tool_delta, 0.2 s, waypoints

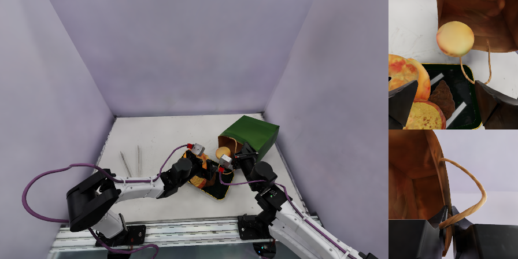R 226 566 392, -21 7 97, 6 -99 9, 8. L 65 670 355, 68 26 68, 73 -33 -60, 86. Camera 819, 0 76 65, 100 0 0

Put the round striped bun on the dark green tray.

R498496506503503506492 L503501512507499496499
